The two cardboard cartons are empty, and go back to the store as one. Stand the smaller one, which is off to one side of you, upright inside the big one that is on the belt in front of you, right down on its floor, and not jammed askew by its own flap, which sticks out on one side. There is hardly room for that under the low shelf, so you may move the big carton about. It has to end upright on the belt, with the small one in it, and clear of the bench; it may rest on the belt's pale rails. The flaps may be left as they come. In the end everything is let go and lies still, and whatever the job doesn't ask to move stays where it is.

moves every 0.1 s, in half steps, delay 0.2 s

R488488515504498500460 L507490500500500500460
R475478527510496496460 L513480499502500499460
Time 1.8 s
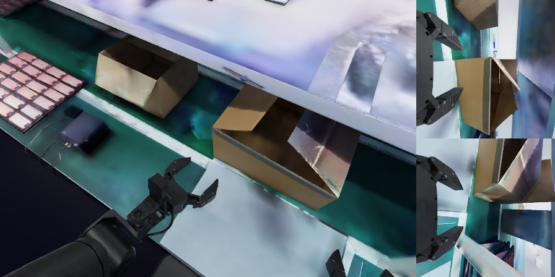C558 R598662262532561572592499460108e563639138 L501658325564524573575498434108e406637211

R448458553518492496460 L528458499503500498460e476500536
R427448571523488495460 L535446499503500498460e470504550
R417438582526486493460e529510527 L549428495506502499460
R414436582528486492460e537512536 L552422496507500496460
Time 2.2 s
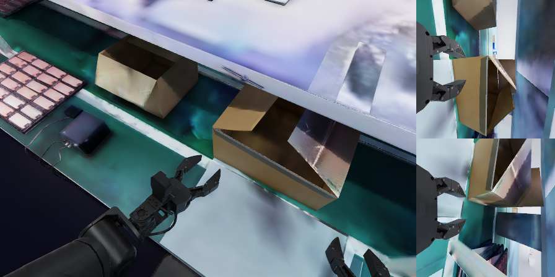C558 R588653274531548582594500465055e565641142 L507650325564523574576498435054e405639216

R412438583528484492460 L554414497508502495460
R412440583527484495466 L554418497507500496466e518536567
R417440582527486495479 L548422498507500496479e521534572
R419440578526488493494 L546428495505502497494
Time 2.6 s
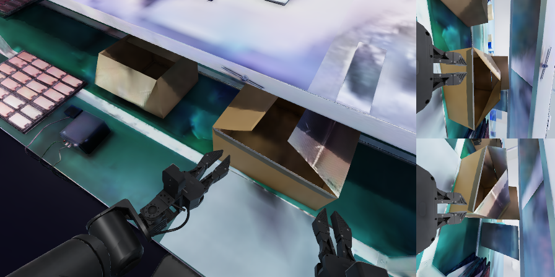C558 R572639291525529593596500474003e569645152 L517635324563518575577499436003e409645225

R436454561518490496500 L533448496
R454468543512492497500 L524458497505502497500
R479484523508496497500 L512480500e501504525
R490496506 L504492500e493498516
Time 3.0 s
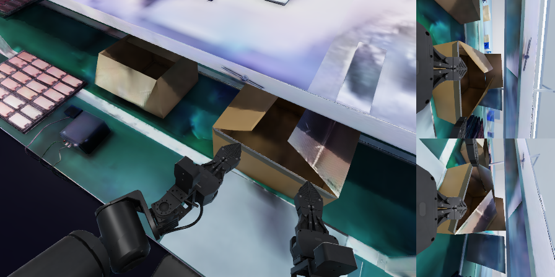C558 R561631301520516597598500479000e570648161 L523626324564516575576500435000e413650234

hold
hold
hold
R500502526 L521502518
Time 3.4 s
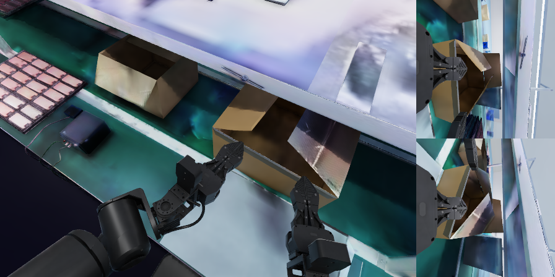C558 R561631303520515597598500480000e570650166 L523626324564516575576501435000e416651239

R501504551 L541504536
R515500580 L556502564
R525500597 L564498585
R548464569500504500500 L526464583502496499500e559510591
R559434534500506500500 L485436571500494500500e541500581
